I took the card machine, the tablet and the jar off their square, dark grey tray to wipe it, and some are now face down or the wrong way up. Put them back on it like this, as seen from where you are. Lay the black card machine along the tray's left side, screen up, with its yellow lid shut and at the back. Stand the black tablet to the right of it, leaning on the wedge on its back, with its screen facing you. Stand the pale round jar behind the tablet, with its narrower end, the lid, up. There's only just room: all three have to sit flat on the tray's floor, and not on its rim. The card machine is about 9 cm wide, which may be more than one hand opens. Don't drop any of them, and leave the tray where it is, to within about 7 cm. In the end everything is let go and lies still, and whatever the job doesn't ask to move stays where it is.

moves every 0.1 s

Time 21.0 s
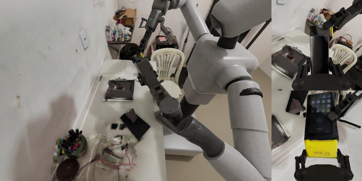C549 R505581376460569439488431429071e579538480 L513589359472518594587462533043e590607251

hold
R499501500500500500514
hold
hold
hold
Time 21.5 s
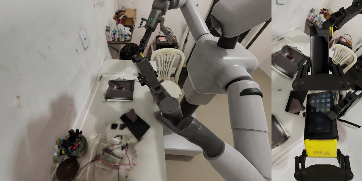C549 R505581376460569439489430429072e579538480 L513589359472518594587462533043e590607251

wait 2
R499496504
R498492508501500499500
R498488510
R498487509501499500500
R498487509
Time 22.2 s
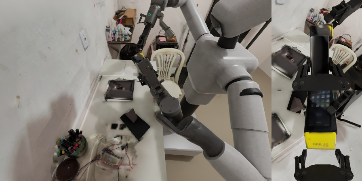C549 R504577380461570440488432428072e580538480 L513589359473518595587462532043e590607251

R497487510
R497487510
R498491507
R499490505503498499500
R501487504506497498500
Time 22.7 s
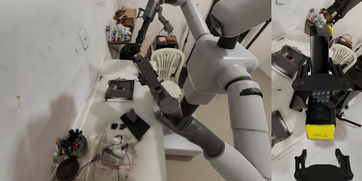C549 R503572384463572442488434426072e581537479 L513589359473518594587462532043e590607251

R499483502506497498500
R499483502506497498500
R498484503506497498500
R499489502503498499500
R499495501
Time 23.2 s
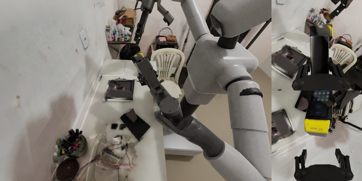C549 R502566385468578446490441420072e578532474 L513589359473518594587462532043e590607251

hold
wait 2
L493501500502498499490e498504502
L474505500508493496490e494514508
L450514501514487491490e488527516
L431530504518482486490e482537525
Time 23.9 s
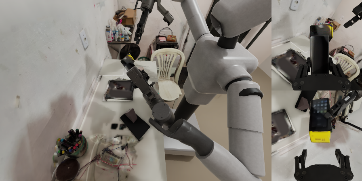C549 R502566385468578446490441420072e578532474 L498593358460509591578451539043e587614256

L423551513519479480490e477542534
L427574526516478475490e474543542
L442593543512481472490e473540548
L462601559507484471490e473534552
L483600567502488472490e475527552
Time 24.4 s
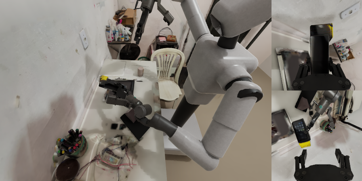C549 R502566385468578446490441420072e578532474 L467636373432518572529417548043e576632276

L501585567499493477490e479519547
L510564556497496483490e484512538
L510537537498498490490e490506524
L506511518500500497490e495502510
L502498506
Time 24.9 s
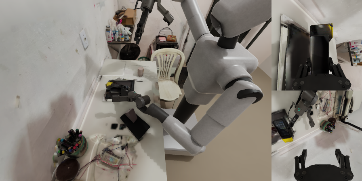C549 R502566385468578446490441420072e578532474 L469660391433534566507415551043e570637290

L501496504
L501496504
L501496504
L501496504
L501497503
L501498502
L501498502
L501499501
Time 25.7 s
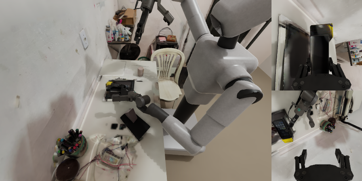C549 R502566385468578446490441420072e578532474 L469659392433534567508414551043e570637290

L500499501
hold
hold
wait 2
L501507499499502499490
L501513499498503498490
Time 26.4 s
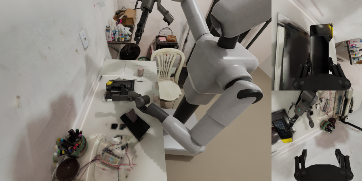C549 R502566385468578446490441420072e578532474 L469660392435534568508415551043e569637290

L500514497498502498490
L499511497
L500511498499501499490
L500512498
L499511499
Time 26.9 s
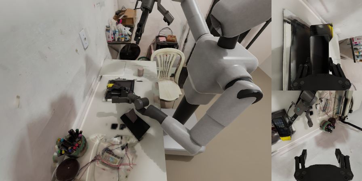C549 R502566385468578446490441420072e578532474 L469666391437537568508415553043e569637290

L499507499500500500514
L500503500500500500512
L500501500500500500510
L500503499
L500503498
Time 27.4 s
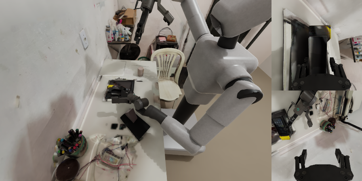C549 R502566385468578446490441420072e578532474 L469666392437536569509415552053e569637290

L500503498
L501503499
L501503500492499499519
L501503502484499499519
L502496501487501501512
L502493498493502501500
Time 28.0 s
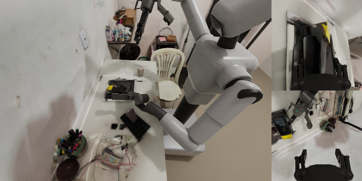C549 R502566385468578446490441420072e578532474 L469667391437547561507425565072e566636291

L502497490497501500500
L501497487
L501497491
L501494493
L502490493
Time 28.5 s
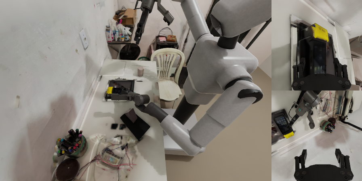C549 R502566385468578446490441420072e578532474 L470664387437548561508426566072e567634287

L501489490
L500490491
L500489492
L500487492
L500486492
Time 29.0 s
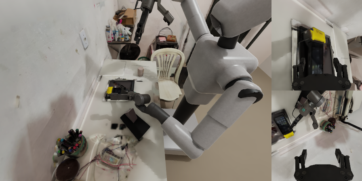C549 R502566385468578446490441420072e578532474 L470659384437548561507426566072e567633284

L500487492
L500493495
L499497497
hold
hold
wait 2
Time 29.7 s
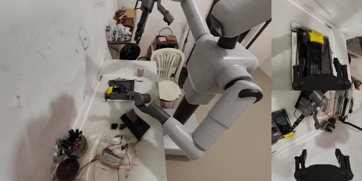C549 R502566385468578446490441420072e578533474 L470656382437548561508426567072e567632283

hold
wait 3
R498506503501502500500e500501501
R493521512504506498500e499503502
R487541524507511496500e497506504
R484562538511517493500e494510506
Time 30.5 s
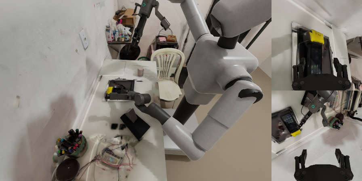C549 R498576392465582456479447418072e578534475 L470656382437548561508426567072e567632283

R487577549514520492500e493514508
R493587557516522491500e493516510
R502591563517523491500e493518511
R512591566518522492500e494519511
R522586565518520493500e495519511
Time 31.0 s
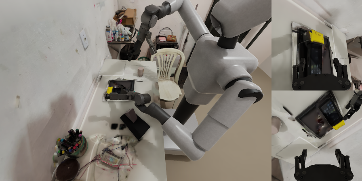C549 R497617422465594497441475423072e575542480 L470656382437548561508426567072e567632283

R530579561518518494500e496519510
R536569554516516495500e496519510
R539559545514514496500e497518509
R538548537511511497500e498516508
R534537528509508498500e500513507
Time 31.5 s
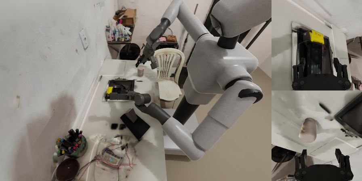C549 R512646447472592529422496437072e574550484 L470656382437548561508426567072e567632283

R527526520506506499500e500510505
R518516510503503499500e500506503
R508508504e500502501
R503503501
R501502501
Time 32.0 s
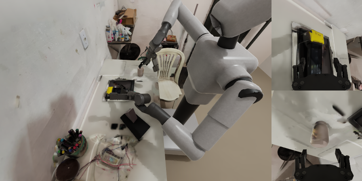C549 R518651451474591533420499440072e574553486 L470656382437548561508426567072e567632283

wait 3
R500506502497500501500
R499512504494500502500
R501515505492500502500
R501515505493500502500e517524518
R500515505495500502500e514526516
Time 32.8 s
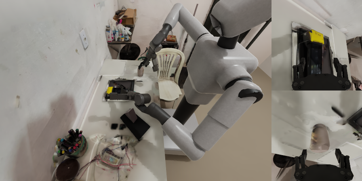C549 R517657453470592524420490441072e580559492 L470656382437548561508426567072e567632283

R500513502496500501500
R497512502
R495512503
R497510503e499514503
R497511503e500516503
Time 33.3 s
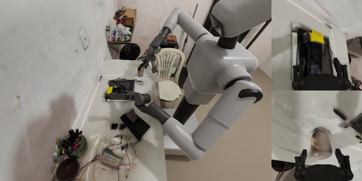C549 R516663454470593522420488441072e581565494 L470656382437548561508426567072e567632283

R496513502
R496510502
R496510502
R495512503
R497511503e499511501
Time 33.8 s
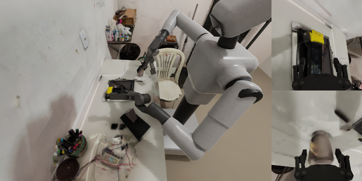C549 R514669455469593522420488441072e579569494 L470656382437548561508426567072e567632283

R499506502500500500460e501510502
R500501500499501500460
R499499500500500500460
R499499500500500500460
R499499500500500500460
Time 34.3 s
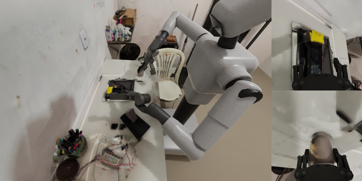C549 R514670456470593522420488441060e580571494 L470656382437548561508426567072e567632283

R499499500500500500460
R499493500
R499488500
R498483499
R499484499
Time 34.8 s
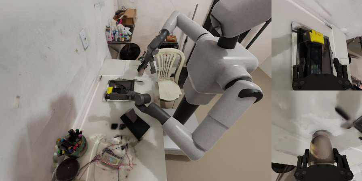C549 R514666456470593522420488441060e581570495 L470656382437548561508426567072e567632283

R498484499497501500490
R497484500494503499490
R495485501493504500490
R493492502489506500490
R493499502485508499490
